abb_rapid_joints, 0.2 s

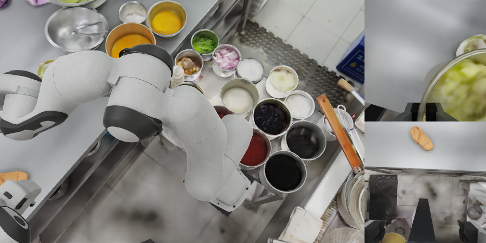R joints 1 -39 0 -159 -1 120 44, -326 -233 357, 0 1 -100, -4 100 1, 78. L joints 7 26 17 -106 -17 131 57, -597 -2 241, -5 8 -100, -36 93 9, 3. Camera 31 27 1306, -18 23 -96, 78 62 0
T_ROB_R: MoveAbsJ [1.0,-38.9,-0.2,-159.4,-1.0,120.1,44.2], vmax, fine, tool0;
T_ROB_R: g_MoveTo 78.0;
T_ROB_L: MoveAbsJ [6.6,26.1,17.1,-106.4,-16.8,131.2,56.9], vmax, fine, tool0;
T_ROB_L: g_MoveTo 3.0;

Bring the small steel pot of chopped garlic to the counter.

T_ROB_L: MoveAbsJ [10.4,36.5,15.6,-97.5,-18.8,131.2,60.5], vmax, fine, tool0;
T_ROB_L: g_MoveTo 0.0;
